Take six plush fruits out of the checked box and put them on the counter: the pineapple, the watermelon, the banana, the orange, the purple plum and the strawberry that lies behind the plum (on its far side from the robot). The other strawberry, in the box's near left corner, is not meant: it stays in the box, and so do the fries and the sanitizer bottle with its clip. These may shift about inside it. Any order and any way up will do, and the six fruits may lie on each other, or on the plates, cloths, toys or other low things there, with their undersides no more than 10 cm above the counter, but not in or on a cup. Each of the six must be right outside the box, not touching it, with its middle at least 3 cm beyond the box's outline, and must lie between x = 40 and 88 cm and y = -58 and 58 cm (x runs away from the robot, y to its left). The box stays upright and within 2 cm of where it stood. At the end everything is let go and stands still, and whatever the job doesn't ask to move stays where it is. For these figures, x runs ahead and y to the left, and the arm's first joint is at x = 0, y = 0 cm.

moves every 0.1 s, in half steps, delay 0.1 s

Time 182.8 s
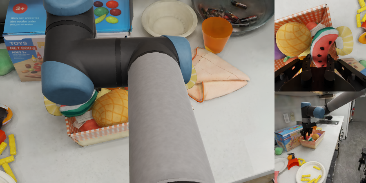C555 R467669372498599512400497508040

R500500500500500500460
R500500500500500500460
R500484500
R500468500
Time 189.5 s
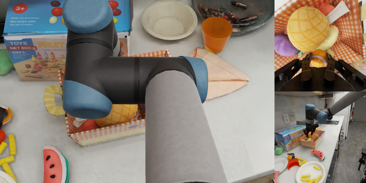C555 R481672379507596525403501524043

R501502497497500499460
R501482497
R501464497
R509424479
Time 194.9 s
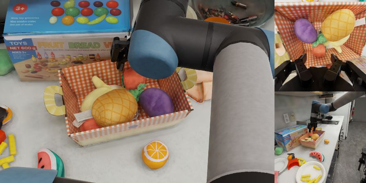C555 R495669383481597512402483487073

R489562506
R495538503
R496528502
R500514500500500500488
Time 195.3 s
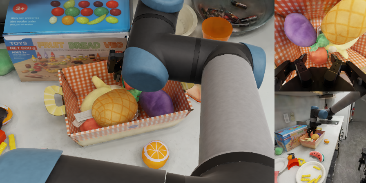C555 R493677384482598512402484488073

R499510498500500500488
R501504497500500500460
R502498499500500500460
R503496501500500500460
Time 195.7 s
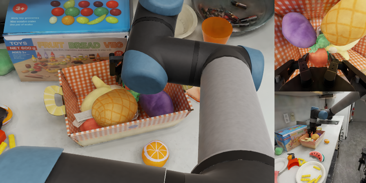C555 R493678384482598512402483487045

R503498501500500500460
R503498501500500500460
R503498501500500500460
R504482500
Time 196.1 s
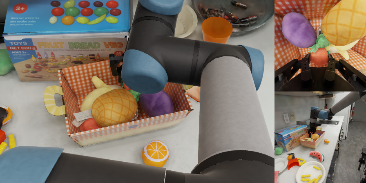C555 R493678384482598512402483487046

R504466500
R517424493
R529396486
R562378468501502497490
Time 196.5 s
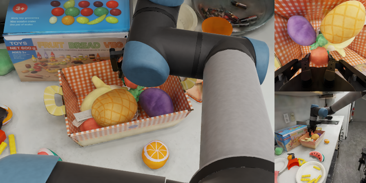C555 R494671383482598511402483487046

R585384455
R614408437498500496490
R624430431497500495490
R637468425497500495490
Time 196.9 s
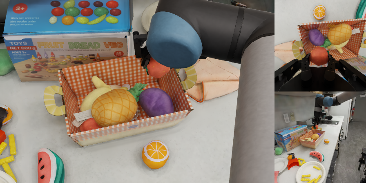C555 R512651373484598510402485487046

R638490424497500495490
R637528425497500495490
R630548426497500495490
R616582434497502495490
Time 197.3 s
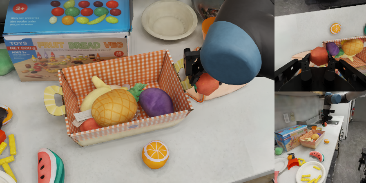C555 R536653360487599509401488488046

R606598439
R577618458498500496490
R560624467
R532608483
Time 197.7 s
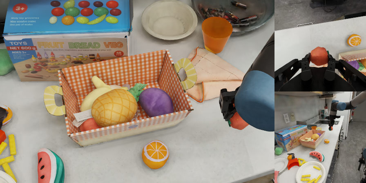C555 R550670352489599508401490488046

R518586488
R506554494
R504538495
R505520497497502499523
